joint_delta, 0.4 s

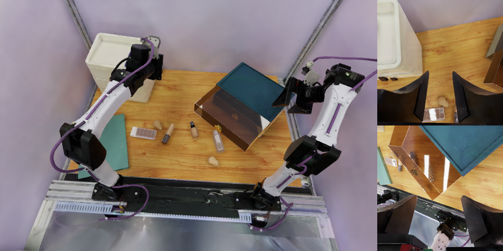R joints -27 99 116 -93 -38 -19, 312 -358 303, 45 45 -77, 6 -88 -48, 85. L joints -19 93 92 -25 -7 -3, 460 163 317, 88 -19 -43, -22 -98 -1, 40. Camera -182 6 949, 51 1 -86, 5 -100 3

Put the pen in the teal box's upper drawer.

R500504500500500500501 L575588656412534523499
